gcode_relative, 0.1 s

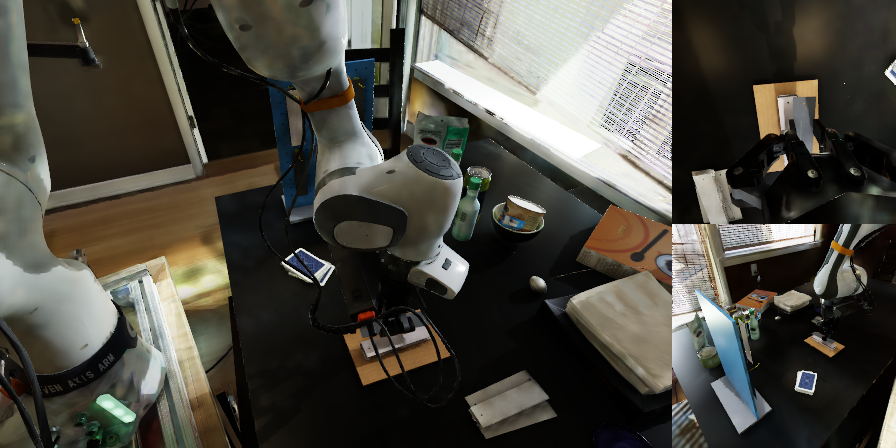R 417 -105 63, -8 10 -99, 28 96 7, 31. Camera 160 -400 626, 37 66 -65, 86 -51 -2

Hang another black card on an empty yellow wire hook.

G91 G1 X3.6 Y11.2 Z5.9 A3.0 B1.9 C-2.3 S0.0
